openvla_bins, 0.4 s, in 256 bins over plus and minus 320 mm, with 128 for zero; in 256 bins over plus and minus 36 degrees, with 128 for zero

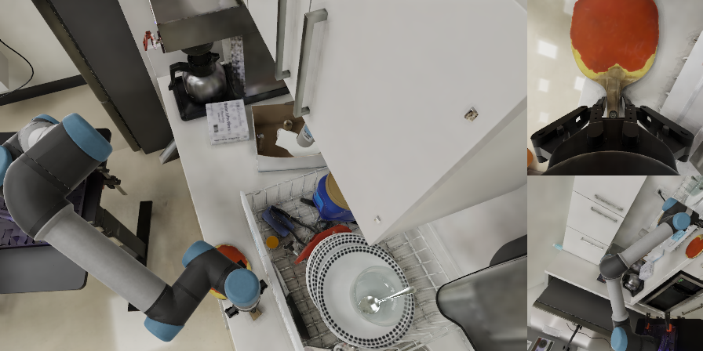R -47 371 993, 0 45 89, 78 -56 29, 33. Camera 1076, 0 -46 -89

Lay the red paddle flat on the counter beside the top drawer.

125 126 121 128 128 128 1
